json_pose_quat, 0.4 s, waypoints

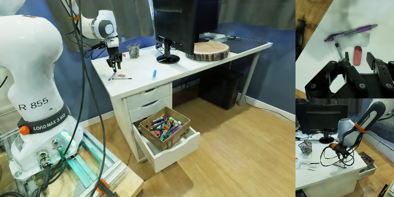R 494 310 57, 1 4 -100, 97 26 2, 44. Camera -33 -487 432, 58 59 -57, 66 -74 -9
{"arm": {"position": [0.494, 0.310, 0.057], "rotation": [0.008, -0.608, -0.794, -0.019], "gripper": 0.044}}

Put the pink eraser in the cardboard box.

{"arm": {"position": [0.503, 0.293, 0.059], "rotation": [0.004, -0.617, -0.787, 0.000]}}
